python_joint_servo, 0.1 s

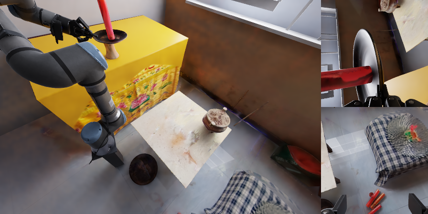R joints -71 -53 -112 -78 82 17, 370 -358 421, 46 2 -89, 1 -100 -2, 88. L joints 27 -91 -67 -167 43 243, 170 703 559, 90 -18 -39, -38 7 -92, 4. Camera 220 -105 858, 28 55 -79, 92 -38 6
right.servo_j([-1.239, -0.930, -1.957, -1.365, 1.439, 0.290])
right.gripper.move(0.088)
left.servo_j([0.463, -1.590, -1.167, -2.917, 0.751, 4.236])
left.gripper.move(0.004)

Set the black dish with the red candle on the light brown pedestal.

left.servo_j([0.468, -1.754, -0.978, -2.873, 0.672, 4.145])
left.gripper.move(0.000)
